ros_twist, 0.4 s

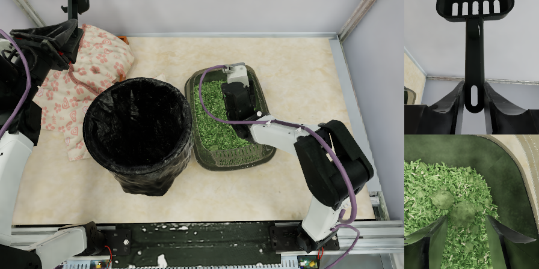R 464 -145 42, 87 -13 -48, 0 -97 26, 46. L 447 271 370, 97 -26 -2, 3 4 100, 21. Camera 39 3 789, 35 -2 -94, -2 -100 1

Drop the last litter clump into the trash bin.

right_twist: {linear: {x: 0.004, y: -0.008, z: -0.030}, angular: {x: 0.00, y: -0.01, z: 0.00}}
right_gripper: {position: 0.045}
left_twist: {linear: {x: 0.000, y: 0.000, z: 0.000}, angular: {x: 0.00, y: 0.00, z: 0.00}}
left_gripper: {position: 0.000}
